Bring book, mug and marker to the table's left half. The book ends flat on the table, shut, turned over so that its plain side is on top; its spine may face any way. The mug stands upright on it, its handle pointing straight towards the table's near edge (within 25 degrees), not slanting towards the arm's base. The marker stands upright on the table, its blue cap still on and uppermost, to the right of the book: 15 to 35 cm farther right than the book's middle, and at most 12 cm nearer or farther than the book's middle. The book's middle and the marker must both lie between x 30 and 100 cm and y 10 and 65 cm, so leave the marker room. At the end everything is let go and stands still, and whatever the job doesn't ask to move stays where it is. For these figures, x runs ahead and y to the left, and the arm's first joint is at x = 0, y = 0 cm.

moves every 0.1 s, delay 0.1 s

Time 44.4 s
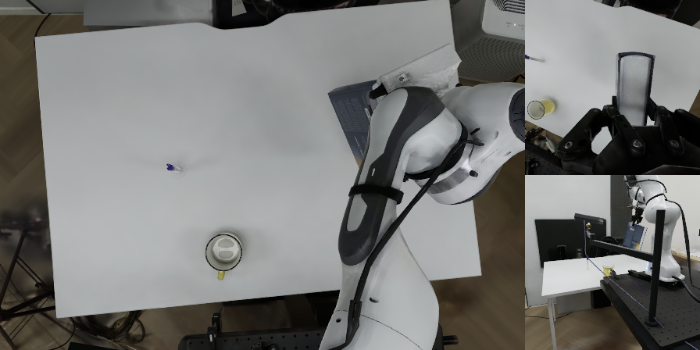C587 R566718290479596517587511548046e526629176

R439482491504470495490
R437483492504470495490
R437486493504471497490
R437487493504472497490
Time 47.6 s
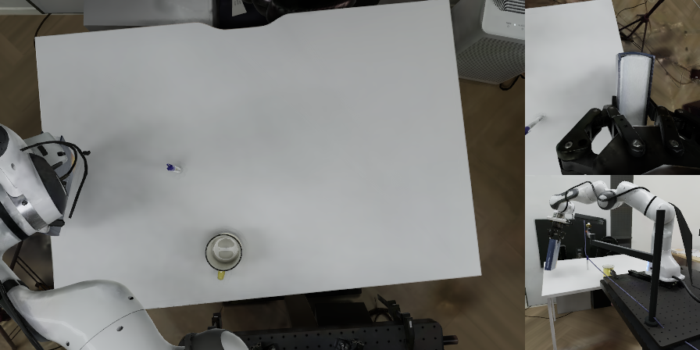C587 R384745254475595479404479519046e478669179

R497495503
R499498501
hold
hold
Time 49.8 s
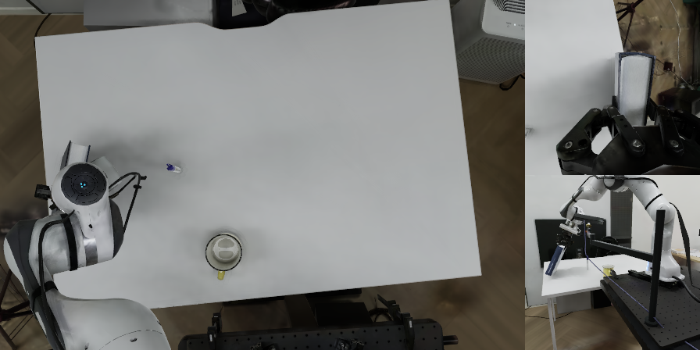C587 R395758249452587494413454518046e486645171

R516518477510504511490
R517518481509504512490
R517516485508503511490
R512510491505501507490
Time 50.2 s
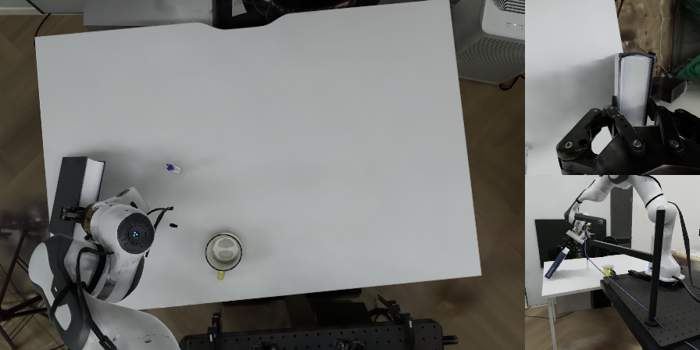C587 R400765241439579509423438517046e492640171

R513510494503500508490
R515514493503500511490
R520522491504500513490
R522525494503500512490
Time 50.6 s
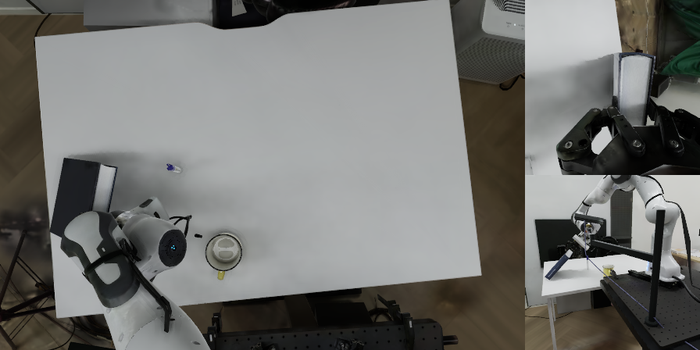C587 R406770239429569513433427514046e498641177

R519531494502500508516
R518537492501500505516
R517547491500500499531
R514550490499499496525
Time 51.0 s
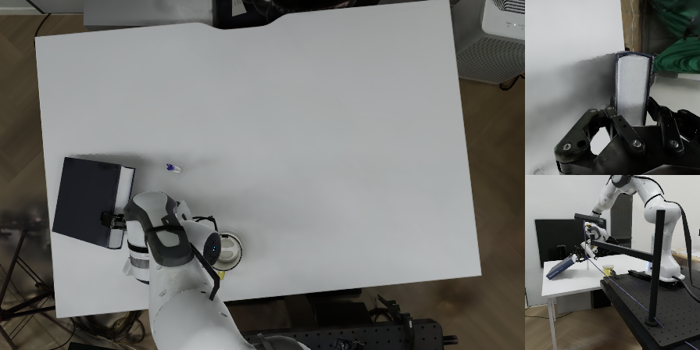C587 R413780239421559517442419512055e502645183

R508542491498498495524
R506537492498499495516
R508532491499499496509
R510528491499499497500
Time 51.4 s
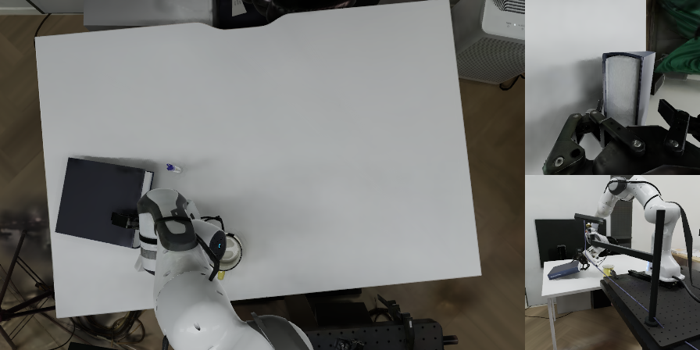C587 R416795238424563516439422513084e499654187

R513516491
R518508490
R523496488
R526488486
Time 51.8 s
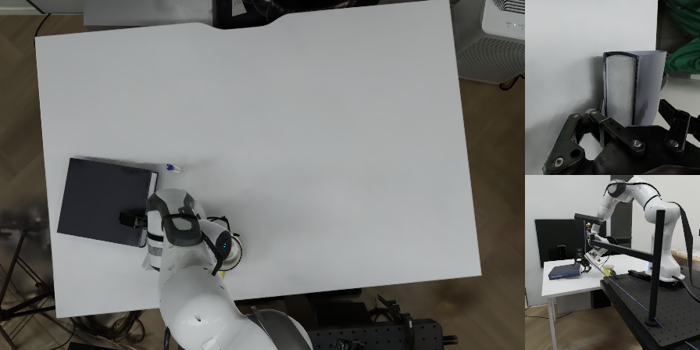C587 R419800238424563516438423513084e498657188

R524480486
R524481485499498498500
R516495484498498498500
R510506487498498498500
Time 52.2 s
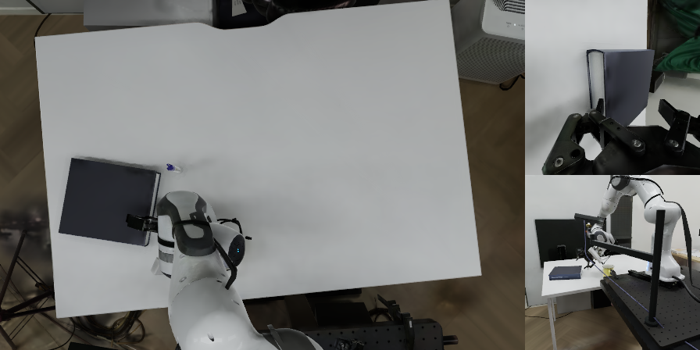C587 R427788237424562517439422512085e504646185

R505513488498498498500
R505512489498499498500
R506510489498499497500
R506511489498499497500
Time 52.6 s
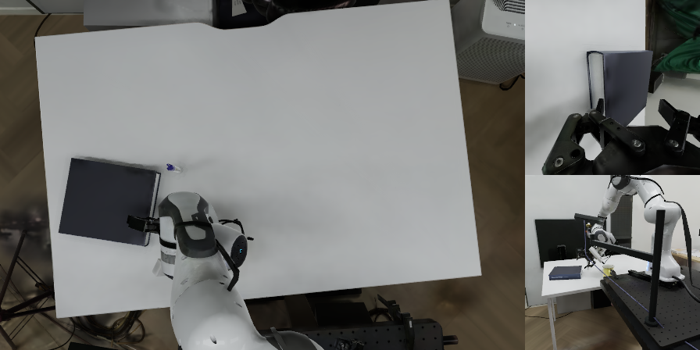C587 R428788236424563516439422513085e504645184

R503507493
R502504497
R502502499
R501502498
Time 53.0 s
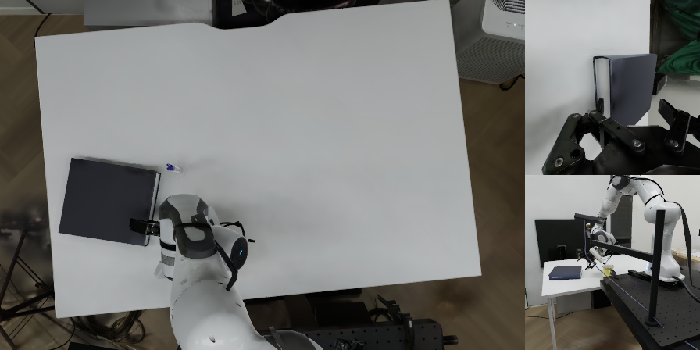C587 R429790234425564515437423513085e504646184

R501501499
R500501499
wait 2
R501484500
R502468500
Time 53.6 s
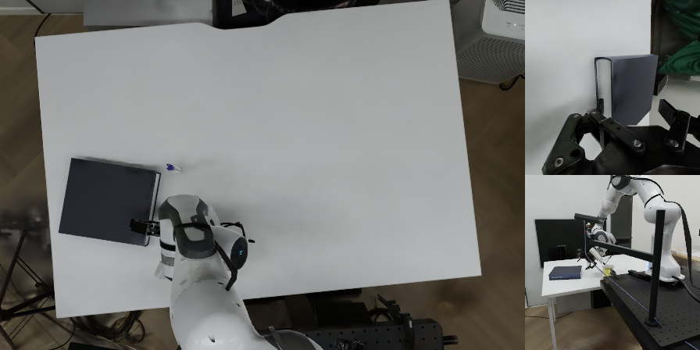C587 R429790234425564514437423513085e504644184

R511465497502497496481
R519476493503494493481
R530493491503492489465
R536498491504490487474
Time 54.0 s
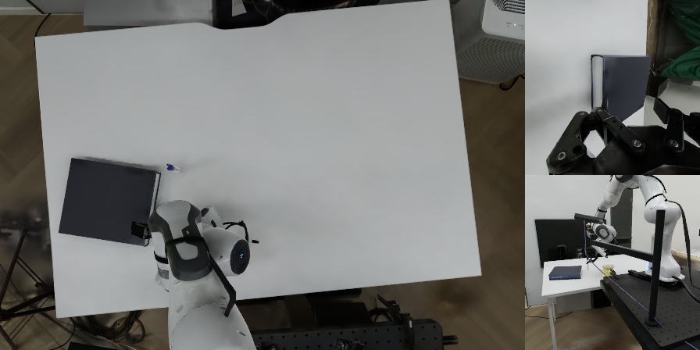C587 R434780233429569513431428507068e507635177

R552497488505485481478
R561496484506481477487
R569495483504479476500
R568496482502478476500
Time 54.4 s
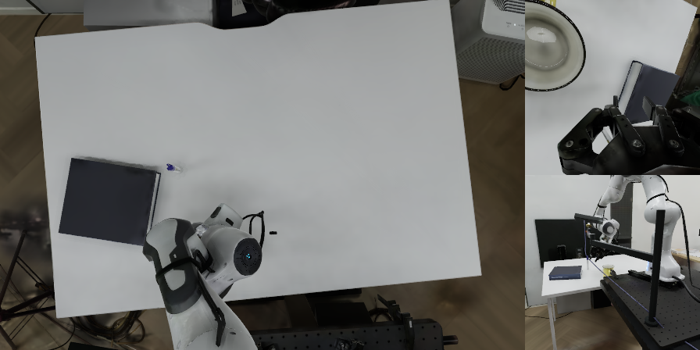C587 R457779228450586505414451483042e509628170

R569498483500477477500
R567497484500477477500
R554496486499482482500
R541496489498487487500
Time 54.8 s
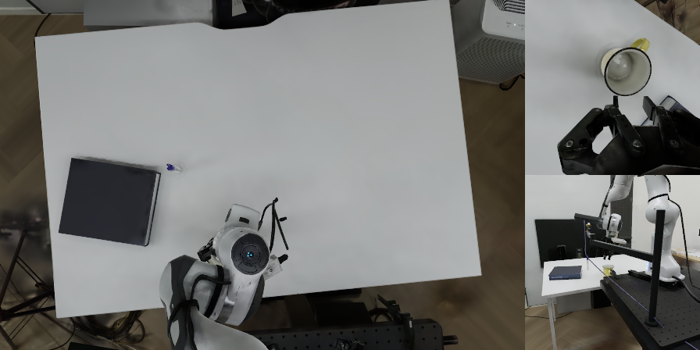C587 R484778222479598495414479454042e512622162

R519498495499493494500
R507500498499498498500
R498500499
hold
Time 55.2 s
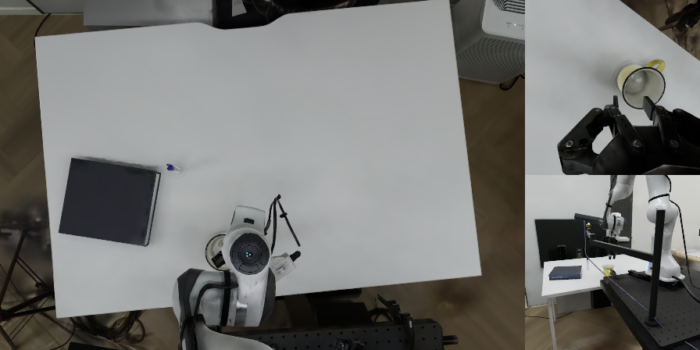C587 R492777220488599492417486446042e513620160

hold
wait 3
R500516499
R500531498500501500500
R500540500
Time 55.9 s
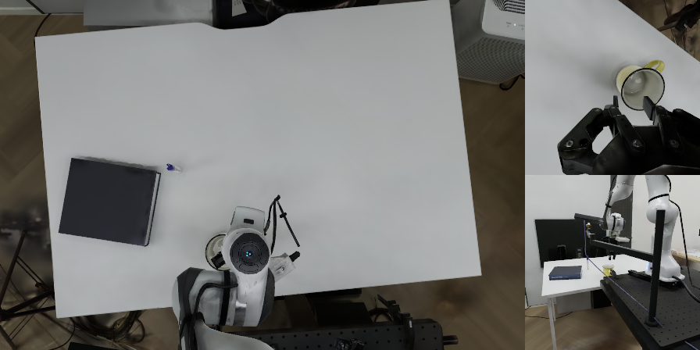C587 R491781219488599492417485447042e512622162

R499535501
R498526502
R500525502
R499516502501500500460
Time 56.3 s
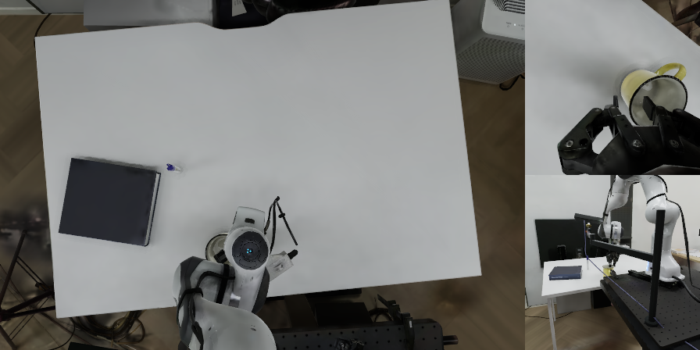C587 R491793219488599492416486447042e508630172

R498506502501500500460
R498497500500500500461
R500497499500500500470
R501499499500500500479
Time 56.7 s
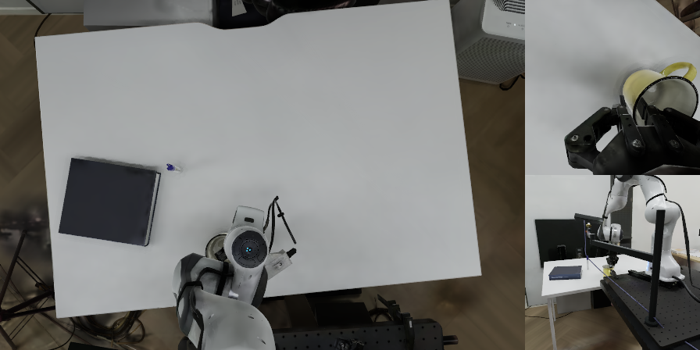C587 R491797219488599492416486447017e508633175

R501499500500500500488
R500499500500500500492
R500499500500500500492
R500484500500500500492
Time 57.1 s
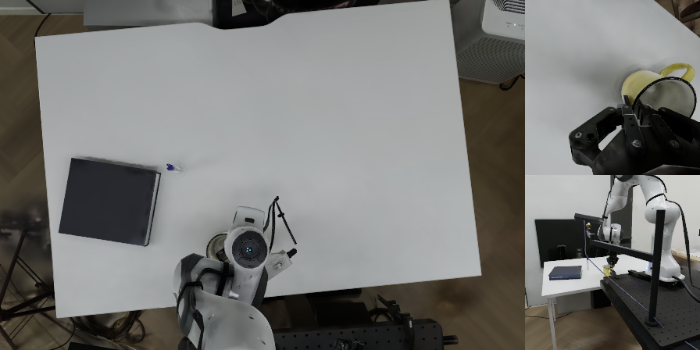C587 R491797219488599492416486447009e508632174

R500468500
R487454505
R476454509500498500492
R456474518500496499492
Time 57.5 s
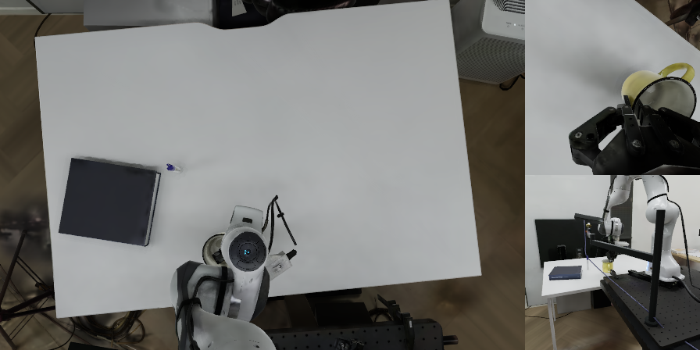C587 R488784221488599493417486447009e509626167

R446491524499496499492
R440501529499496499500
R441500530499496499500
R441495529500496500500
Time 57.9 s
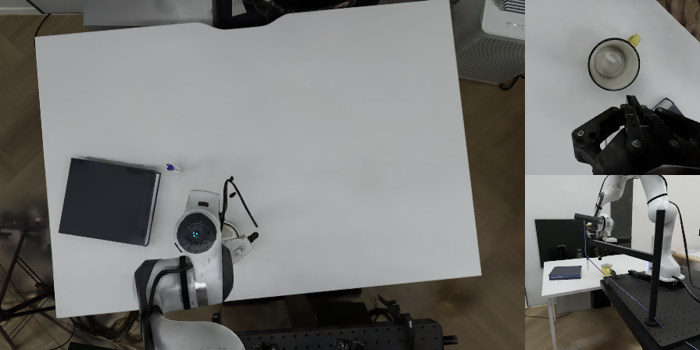C587 R466779230488599492420486442000e503627165

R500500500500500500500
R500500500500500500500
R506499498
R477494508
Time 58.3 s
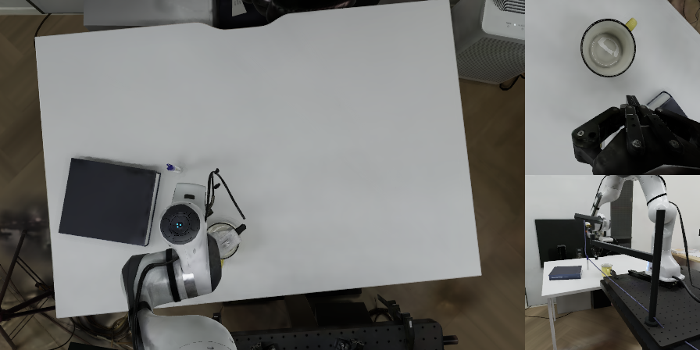C587 R463779233489599491421486440000e501629166

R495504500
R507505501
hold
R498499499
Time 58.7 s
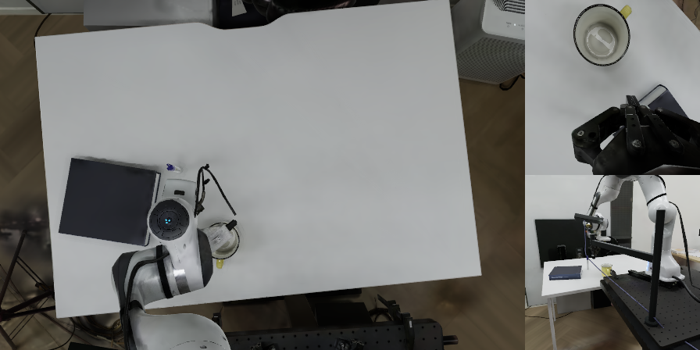C587 R457777235488599492422486440000e500630166

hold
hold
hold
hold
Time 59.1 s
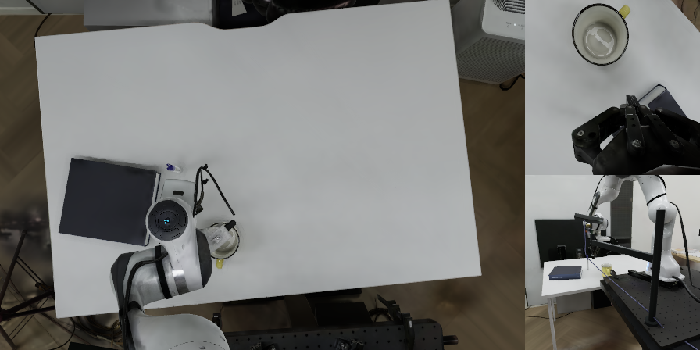C587 R457777235488599492422486440000e500630166

hold
R505500499500500500518
R511500498500500500518
R517500497500500500533
R519500496500501500524
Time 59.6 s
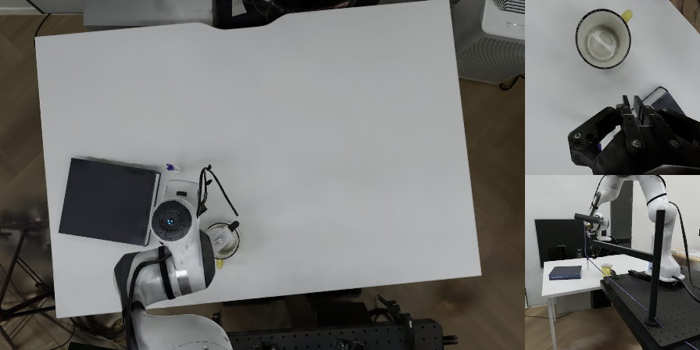C587 R459777234489599491421486440012e501629166

R529500494500501500522
R539500492500501500514
R550500490500501500506
R552500489
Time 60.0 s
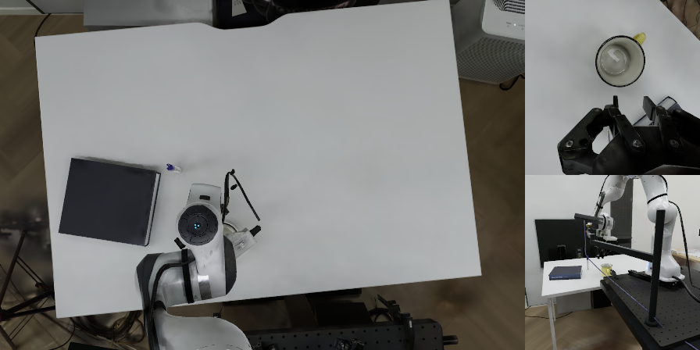C587 R473777231489599491420486441042e506626165

R541500491501501501500
R530500494
R511500497
hold
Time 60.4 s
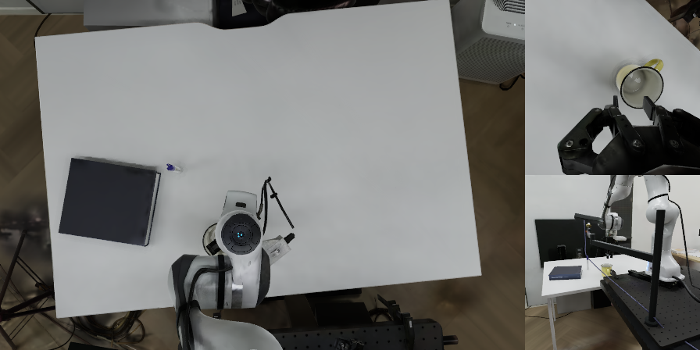C587 R489777228489599491420486442042e512623163

R497500501
hold
hold
hold
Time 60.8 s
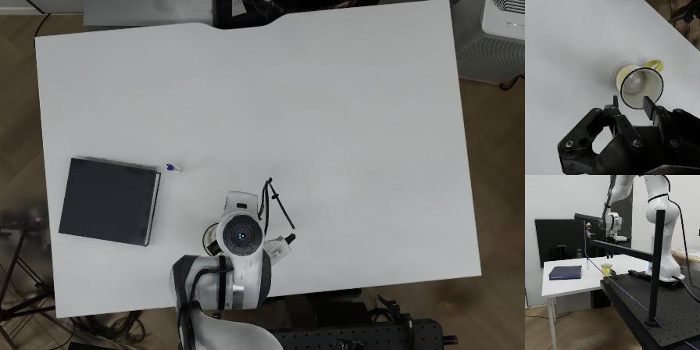C587 R489777228489599492420486442042e513623164

hold
R501516500500501500500
R501532499
R501541500
R499536502
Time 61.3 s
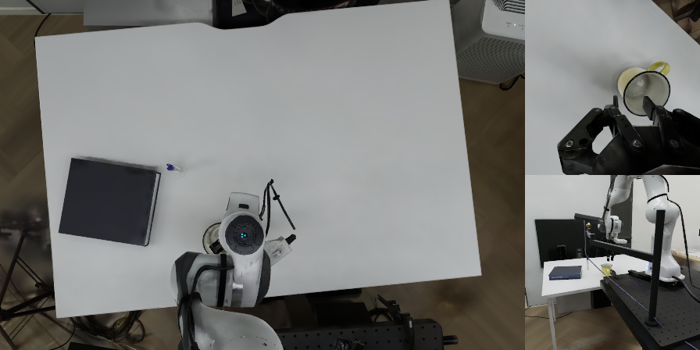C587 R490785227489599491419486443042e511626168

R498526502
R499525501
R499516500500501500460
R498506501500501500460
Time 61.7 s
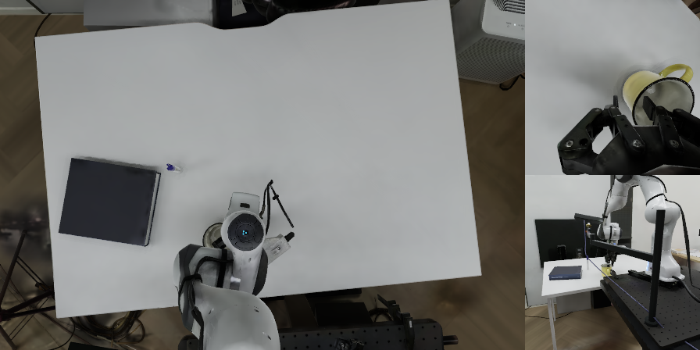C587 R490797227489599491419486443041e508634177

R498497501500500500461
R498498500500500500470
R500500499500500500479
R500500499500500500488
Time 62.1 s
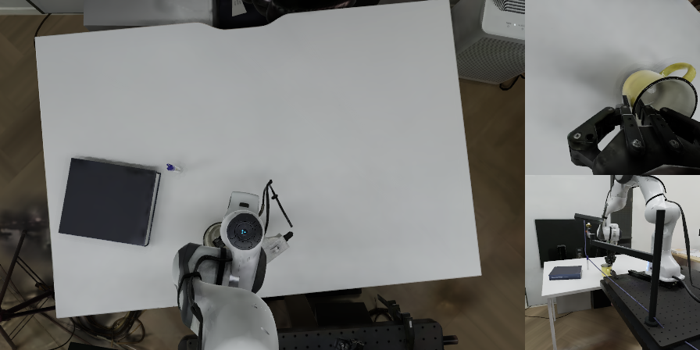C587 R489797227489599492419486443011e508635177

R501500500500500500492
R501500500500500500492
R501483500500500500492
R500465500
R483452504
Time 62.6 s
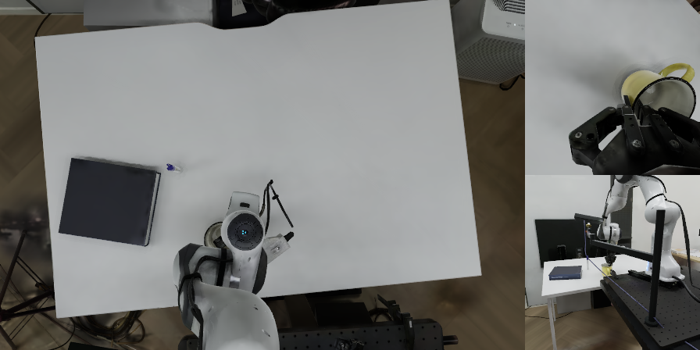C587 R490794228489599492419486443009e508634176

R466453509499498500492
R447475517499496500492
R438490523499496499492
R433497526500497500492
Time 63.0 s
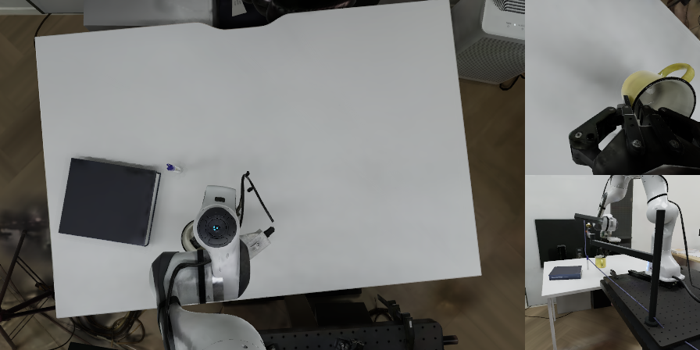C587 R478779231489599491421486441009e508626166

R432495526500497499492
R433491524500496500492
R434491525499496500492
R433493526499496500492
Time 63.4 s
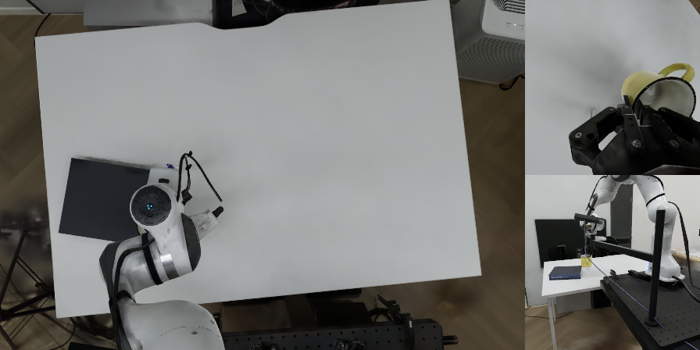C587 R447777242489599491425486436009e496636171

R433494525499496499492
R433494525500496499492
R433494524500496500492
R456512517
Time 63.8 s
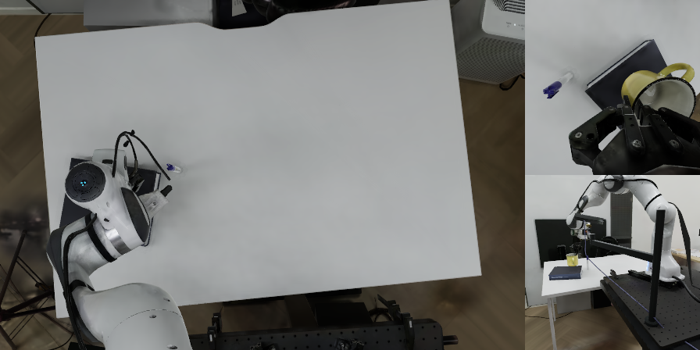C587 R420775252490599491429486431009e487649175

R479530510
R498529503
R496514502
R495498500
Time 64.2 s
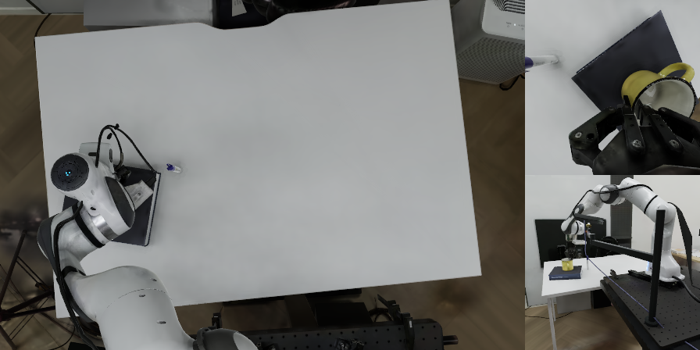C587 R413786256490599490429486431009e482663180

R497502499
R499503500
R497500500
R497500500
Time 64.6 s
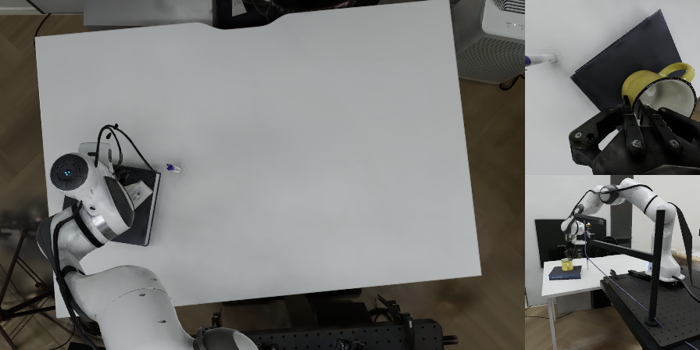C587 R412786255490599490429486431009e482663180

R497500500
R497500500
R497500500
R498500500
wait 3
R499500500500500500534
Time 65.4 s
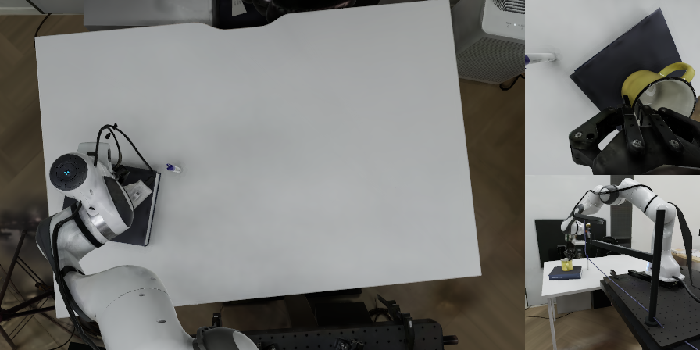C587 R412786255490599490429486431009e482663180

R500499500500500500534
R500499500500500500533
R502499500500500500524
R503485502500500500515
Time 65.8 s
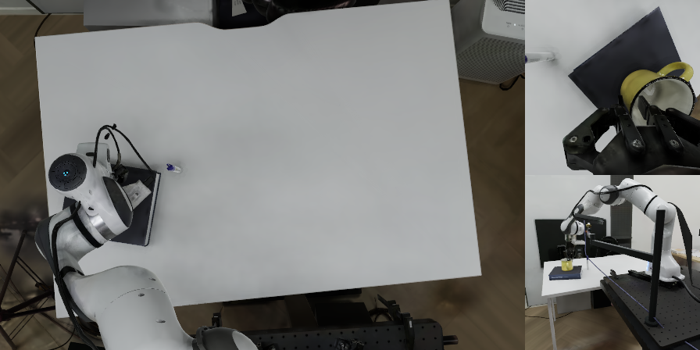C587 R411786255490599490429486431031e482663179

R504471503500500500507
R504458502499500499512
R505457500499499499512
R503462500500500499529
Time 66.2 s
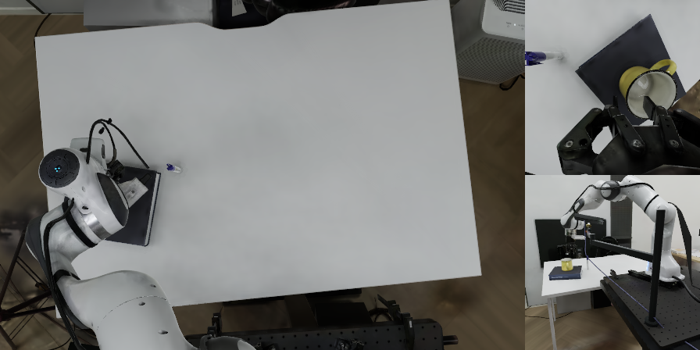C587 R412776257490599490429486431043e483658178

R503466500500500500520
R503470499500500499530
R503473499500500499524
R502485499500500499516
